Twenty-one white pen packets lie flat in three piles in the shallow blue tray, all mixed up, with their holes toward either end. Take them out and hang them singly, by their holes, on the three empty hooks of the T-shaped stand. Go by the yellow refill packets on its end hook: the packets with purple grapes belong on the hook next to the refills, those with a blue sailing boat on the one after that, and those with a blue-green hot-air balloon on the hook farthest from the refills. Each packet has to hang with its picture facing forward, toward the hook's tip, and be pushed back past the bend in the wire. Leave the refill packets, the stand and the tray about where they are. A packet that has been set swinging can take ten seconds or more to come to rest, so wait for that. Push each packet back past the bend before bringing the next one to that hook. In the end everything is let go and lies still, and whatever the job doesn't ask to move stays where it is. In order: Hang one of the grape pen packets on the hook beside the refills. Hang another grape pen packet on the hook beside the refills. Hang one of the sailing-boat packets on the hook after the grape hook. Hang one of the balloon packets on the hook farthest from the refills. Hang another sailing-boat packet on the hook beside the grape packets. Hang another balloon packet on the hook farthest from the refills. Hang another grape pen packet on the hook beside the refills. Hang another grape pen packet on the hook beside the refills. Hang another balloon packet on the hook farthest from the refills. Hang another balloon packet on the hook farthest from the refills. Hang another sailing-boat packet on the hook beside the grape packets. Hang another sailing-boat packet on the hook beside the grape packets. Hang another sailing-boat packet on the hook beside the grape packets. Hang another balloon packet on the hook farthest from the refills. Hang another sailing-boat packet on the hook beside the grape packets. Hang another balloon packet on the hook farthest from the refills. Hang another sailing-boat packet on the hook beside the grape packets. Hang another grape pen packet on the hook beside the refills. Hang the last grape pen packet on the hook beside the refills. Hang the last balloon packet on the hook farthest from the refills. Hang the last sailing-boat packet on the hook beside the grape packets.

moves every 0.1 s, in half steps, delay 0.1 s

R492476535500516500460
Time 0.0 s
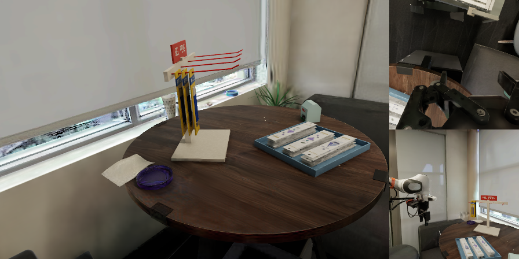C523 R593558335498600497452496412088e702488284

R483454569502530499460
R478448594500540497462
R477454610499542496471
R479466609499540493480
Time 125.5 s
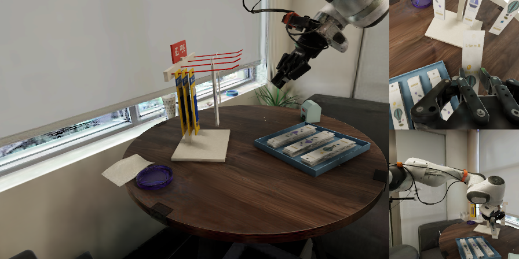C523 R558548450432573498489492599032e647481341

R462452574498528545490
R456460576495528545490
R458474566495524539490
R463486557498522532490
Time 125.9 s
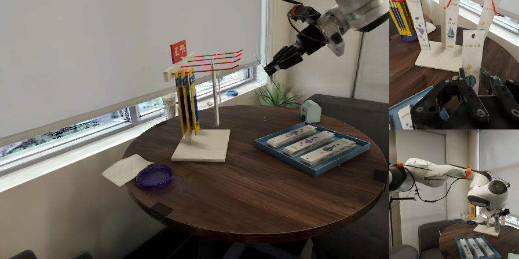C523 R552539457415553506504496600032e648482343

R470496546500518523490
R475498540501516517490
R485502532502512512490
R487504528500510510490
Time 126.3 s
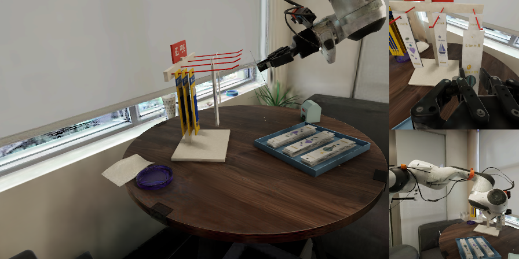C523 R547537461409541512512500599032e646483345

R487506528502510509490
R485506527502510509490
R487510526502510506490
R493512523502508503490
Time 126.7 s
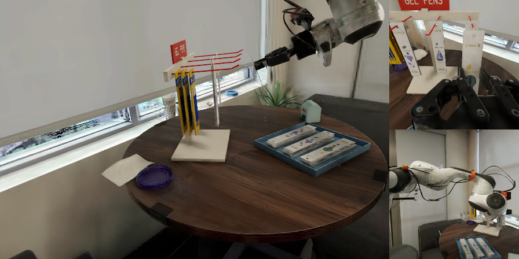C523 R545536463407535514516502599032e645484345

R499512521503506500490
R503512520
R503510520
R502510519
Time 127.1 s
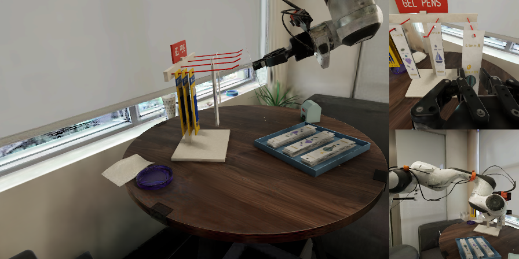C523 R544536463407533515517502599032e645484346

R501510514
R499506511
R499502508
R498498507
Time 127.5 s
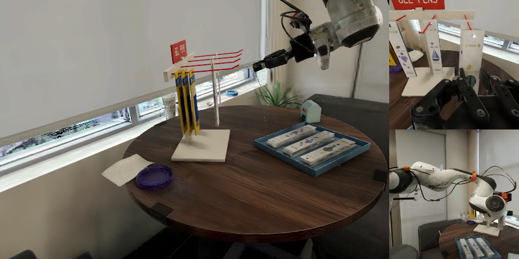C523 R544538465407534517518501598032e645484346

R498496504
hold
hold
hold
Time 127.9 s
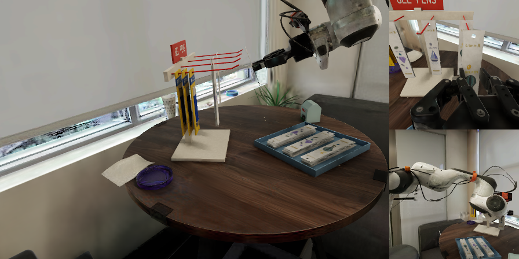C523 R544537466407534517518500598032e644485347

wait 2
R494502499
R488502502
R487500503
R490500503
R494500502
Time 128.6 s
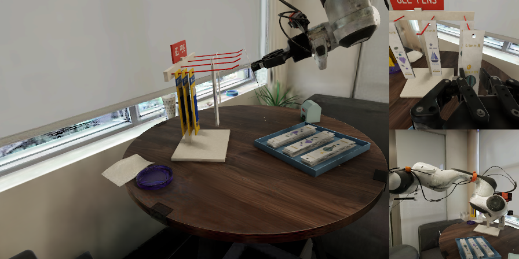C523 R543537466407534517518500598032e644485347

R497500502
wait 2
R497500500
hold
R497500500
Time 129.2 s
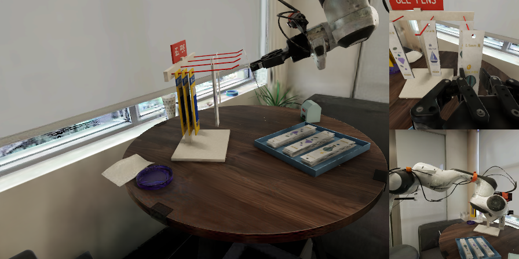C523 R543537466407534517518500598032e644485347

hold
R496500498
R496500498
hold
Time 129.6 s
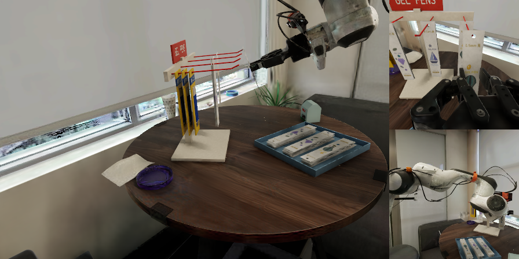C523 R542537466407534517518501598032e644485347

R497500500
R498500501
R497500502
R497502502
R494502502
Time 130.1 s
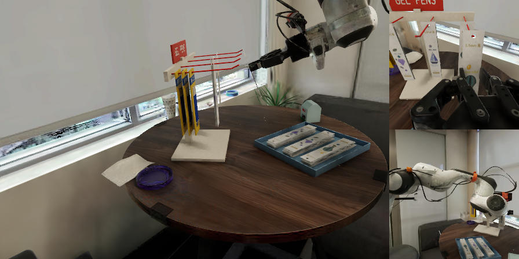C523 R542537466407534517518501598032e643485348

R494504502
R491504502
R491504502
R493502501
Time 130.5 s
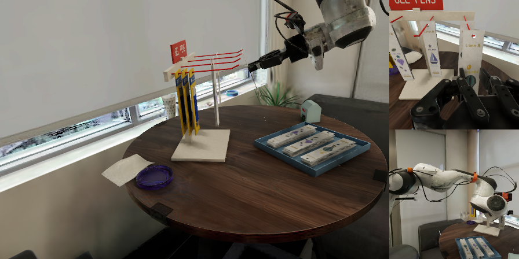C523 R541538466408534517518501598032e643486348

R496500501
hold
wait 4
R491504502500500503490
R484508502
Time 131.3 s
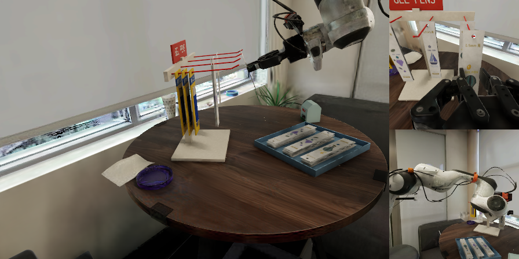C523 R540538466407534517519501598032e642486348

R472512507504500515490
R463514509506500523490
R446514512510500533490
R436510512513498538490
